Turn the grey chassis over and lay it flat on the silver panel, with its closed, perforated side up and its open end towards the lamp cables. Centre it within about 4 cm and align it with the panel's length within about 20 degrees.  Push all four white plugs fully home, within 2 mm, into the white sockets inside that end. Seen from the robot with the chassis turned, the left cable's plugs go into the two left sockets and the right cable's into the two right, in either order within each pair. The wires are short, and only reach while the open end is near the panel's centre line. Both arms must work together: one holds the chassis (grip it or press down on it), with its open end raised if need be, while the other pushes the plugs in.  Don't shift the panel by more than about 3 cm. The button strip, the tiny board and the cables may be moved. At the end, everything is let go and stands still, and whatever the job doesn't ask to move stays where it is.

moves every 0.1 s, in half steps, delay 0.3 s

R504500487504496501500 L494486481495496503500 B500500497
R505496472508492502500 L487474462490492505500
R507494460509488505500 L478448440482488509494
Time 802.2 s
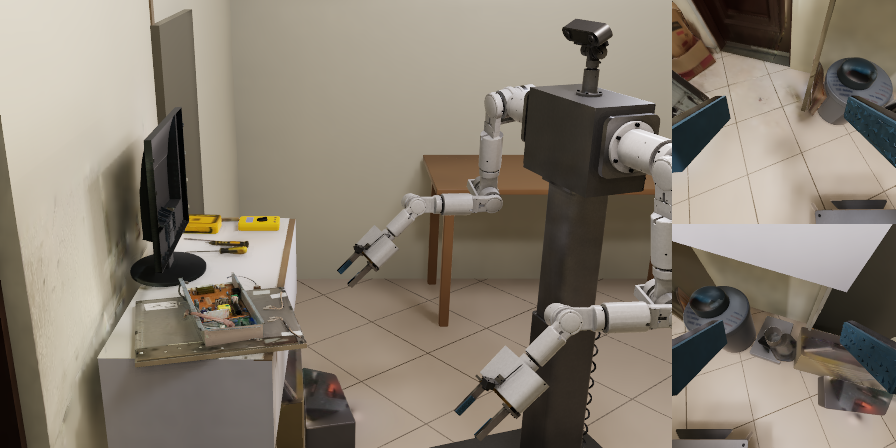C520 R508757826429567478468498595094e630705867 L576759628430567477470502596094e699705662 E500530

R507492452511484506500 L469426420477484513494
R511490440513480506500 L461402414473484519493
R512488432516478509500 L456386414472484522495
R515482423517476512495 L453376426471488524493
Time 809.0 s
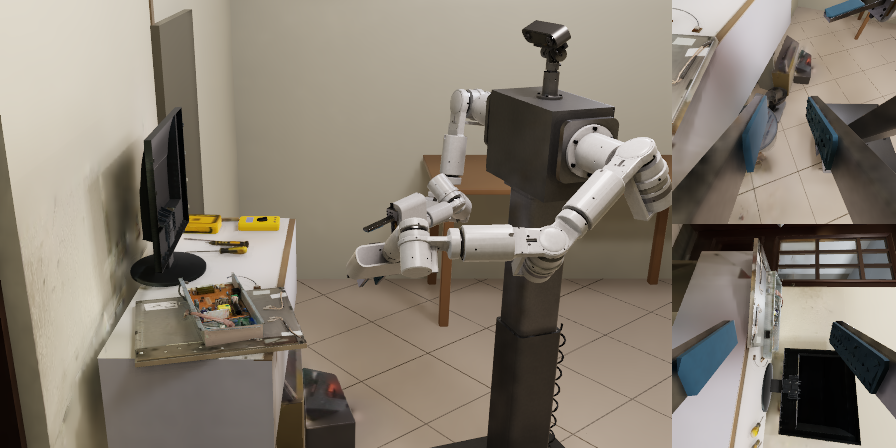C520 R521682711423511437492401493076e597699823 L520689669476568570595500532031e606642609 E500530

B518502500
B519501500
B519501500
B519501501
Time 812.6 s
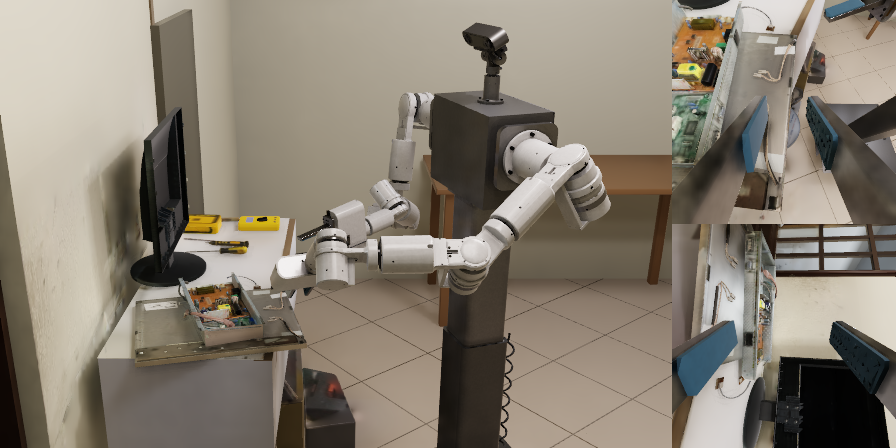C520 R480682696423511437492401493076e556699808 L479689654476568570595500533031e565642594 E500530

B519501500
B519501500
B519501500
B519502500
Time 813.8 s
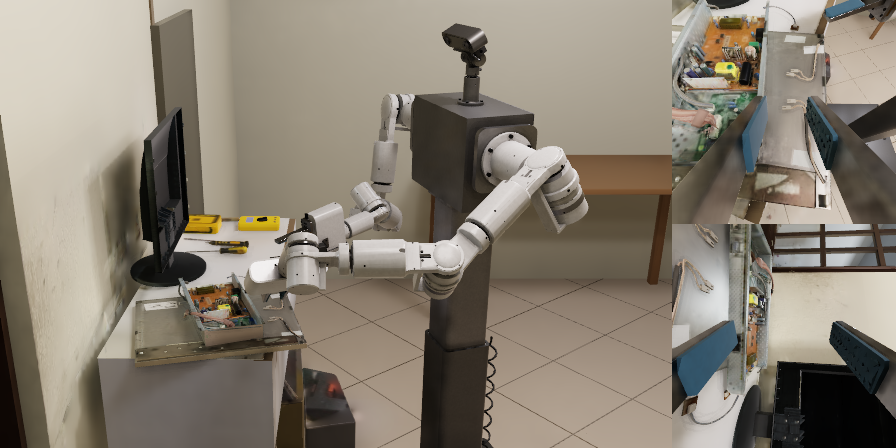C520 R466682690423511437492401493076e542699803 L465689649476568570595500533031e552642589 E500530

B519502500
B514502500
B509501500
hold
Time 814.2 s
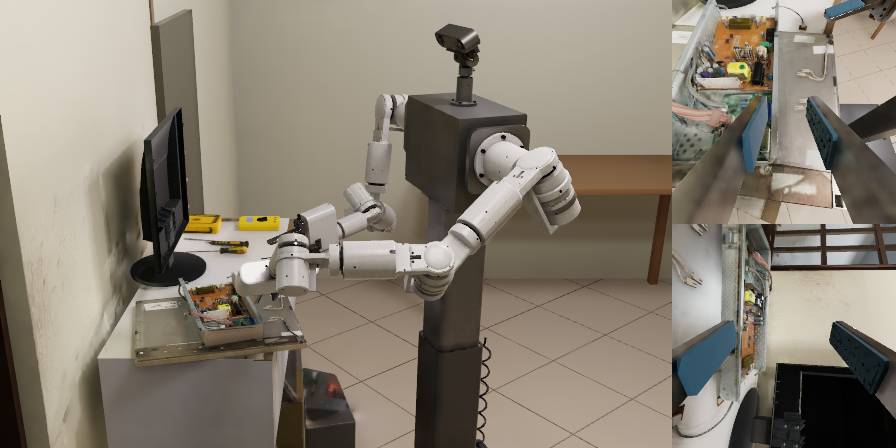C520 R462682689423511437492401493076e538699802 L461689647476568570595500533031e548642588 E500530

hold
hold
hold
R496504501 L498506508
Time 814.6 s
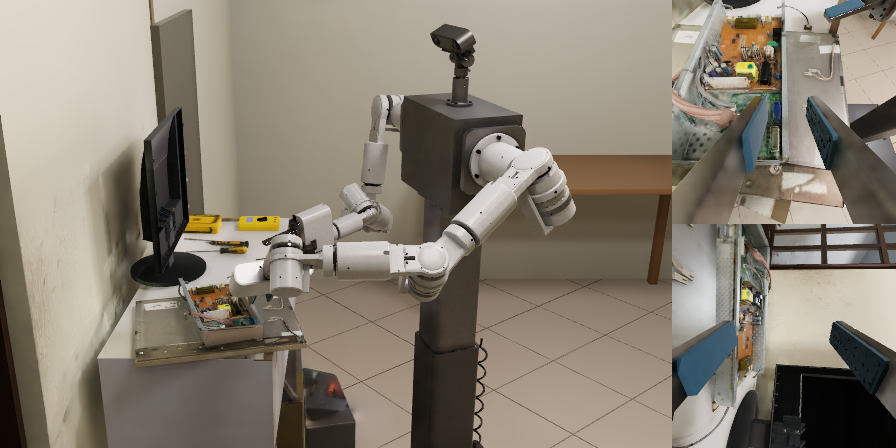C520 R459682688423511437492401493076e535699801 L459689646476568570595500533031e545642587 E500530

R491510501 L495512515
R491510501 L492516518
R493506502e475498511 L491518520
R495504503e471498512 L493518521
R493504502501498503500 L494516519
R496502499 L492516518
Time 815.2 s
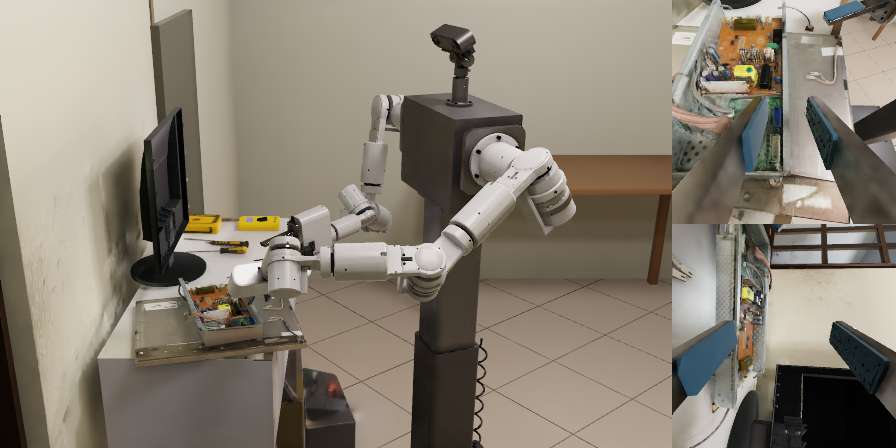C520 R458683688423511437492401493076e534699801 L457690649476567570594500533031e544643589 E500530

L492516518
L494516517
L495514515
L496512513
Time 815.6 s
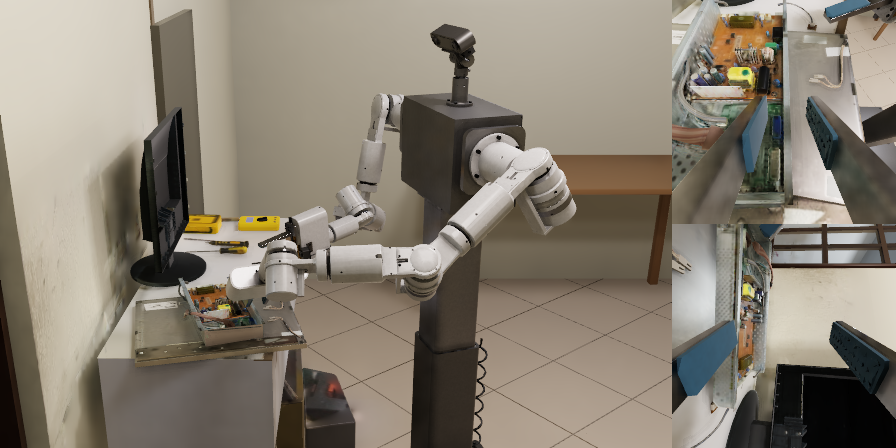C520 R457684688423510437493401493076e530698803 L455694653476567570594500533031e542645591 E500530

Re482496505 L498506508
Re477496505 L498506508
L497510510
L497510510
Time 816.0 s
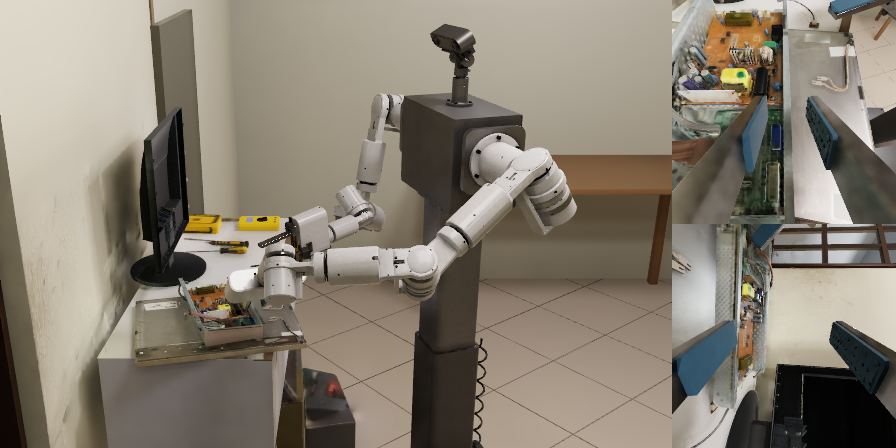C520 R457684688423510437493401493076e530698803 L454696656476567570594500533031e541646593 E500530

L498508508
L498508508
L498508508
Re479496506 L498506506
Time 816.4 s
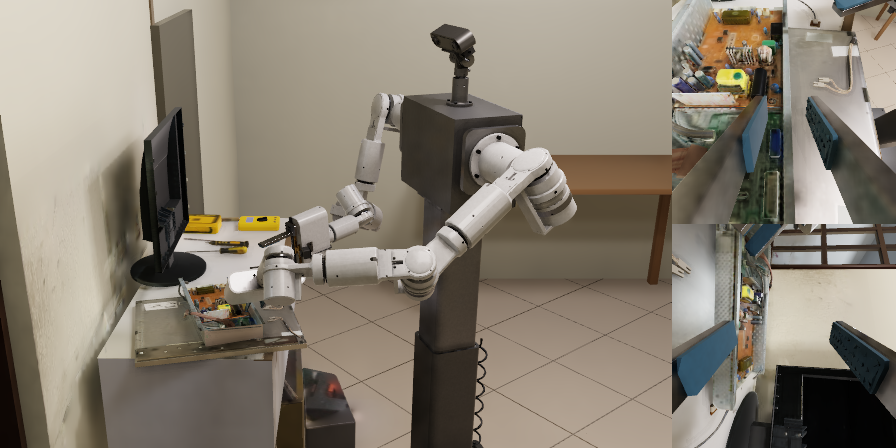C520 R457684688424510436493401493076e528698803 L454698658476567570594500533031e541647595 E500530

Re477496505 L498504506
L498506506e500512506
L498506506e500512506
L498504506
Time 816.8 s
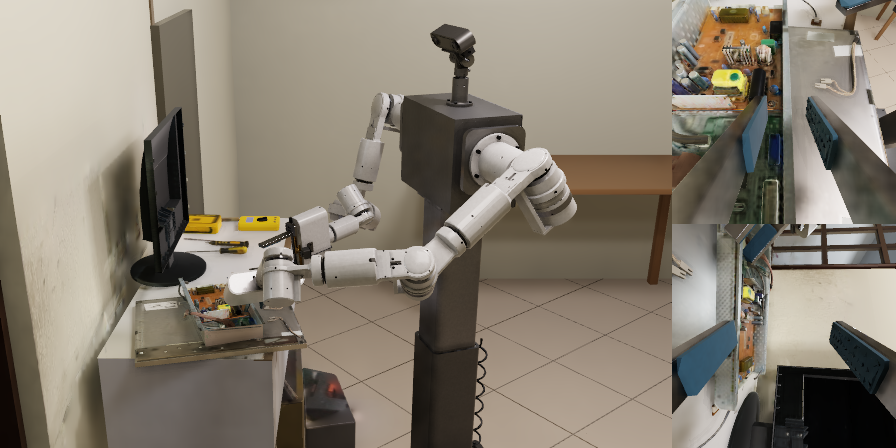C520 R457684688424511436492401493076e526697804 L453700659476567570594500533031e540647596 E500530

hold
L499502502
Re480496504 L499504502
Re480494504 L499504504
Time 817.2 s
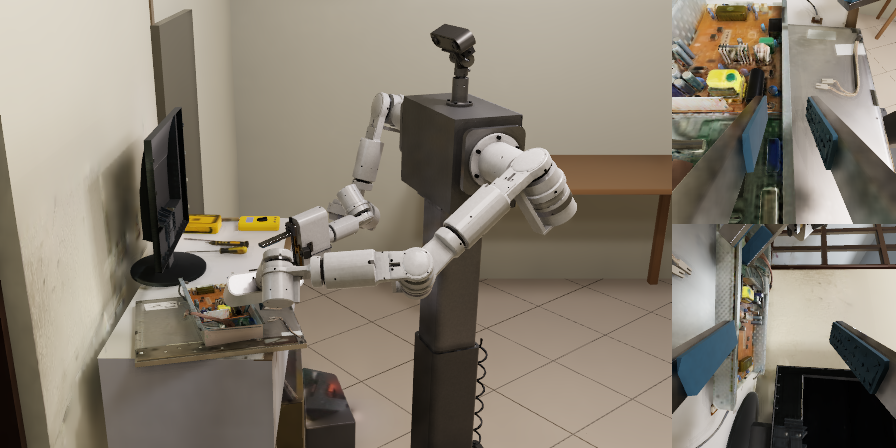C520 R457684688424510436492401493076e525697804 L453701661476567570595500533031e540648597 E500530

L499504504
L499504504
L499506504
L499506504
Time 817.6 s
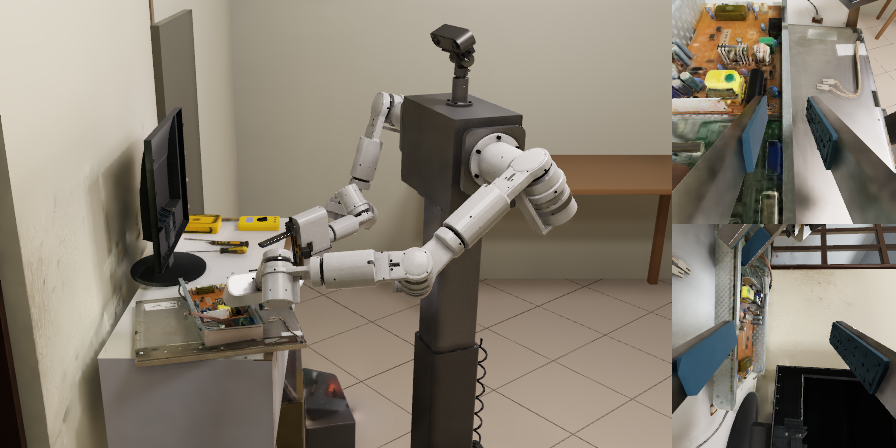C520 R457684688424510436492401493076e523697804 L453701661476567570594500533031e540649598 E500530

L498504506
Re482494505 L499502504
Re482494503
hold
